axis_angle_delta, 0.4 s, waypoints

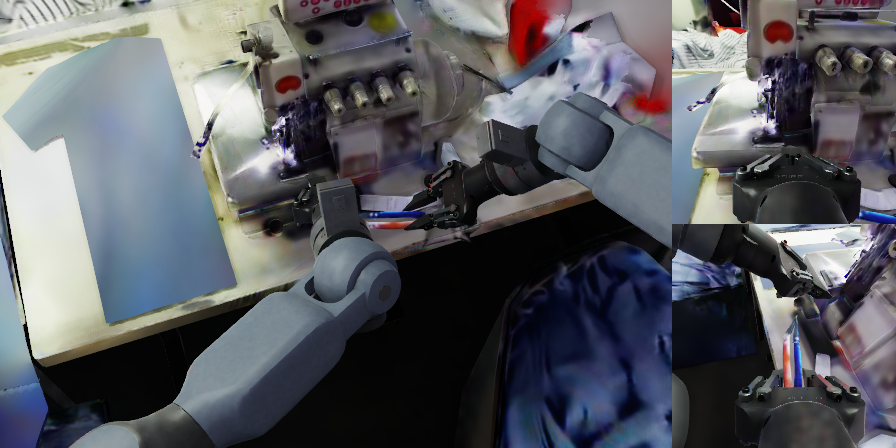R 625 -207 75, 22 59 -78, 96 -29 6, 26. L 725 -96 94, 81 -9 -58, -11 -99 0, 0. Camera 133 79 1150, 43 -15 -89, -33 -94 0

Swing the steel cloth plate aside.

right position: 0.9 4.0 -0.9; rotation: -0.04 -0.01 1.00 11.4; gripper: 0.0
left position: -1.3 4.0 0.0; rotation: -0.06 -0.02 -1.00 2.9
